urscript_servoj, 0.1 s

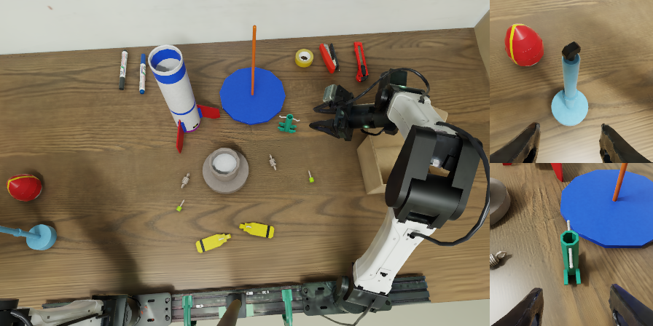R joints -17 122 84 -46 -58 -85, 432 -232 99, 29 80 -52, 94 -34 0, 42. L joints 85 95 74 -80 45 106, 136 497 178, 68 -20 -70, -27 -96 1, 36. Camera 54 -25 835, 34 -2 -94, -7 -100 0
servoj([-0.2887, 2.1292, 1.4719, -0.8116, -1.0158, -1.4785]) # right
rq_move(144) # right
servoj([1.4792, 1.6627, 1.2901, -1.3998, 0.7811, 1.8519]) # left
rq_move(160) # left

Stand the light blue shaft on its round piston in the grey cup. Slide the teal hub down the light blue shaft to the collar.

servoj([-0.2933, 2.1837, 1.5085, -0.8318, -1.0437, -1.5484]) # right
rq_move(147) # right
